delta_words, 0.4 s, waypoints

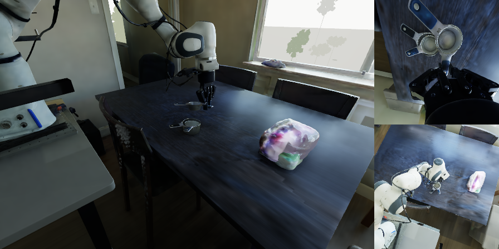R 91 362 787, 7 99 -12, 59 6 80, 25. Camera 482, 0 50 86, 100 1 0

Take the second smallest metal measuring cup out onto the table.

R right 22 down 31 away 55 tipaway 1 cw 1 tipleft 2 close 25
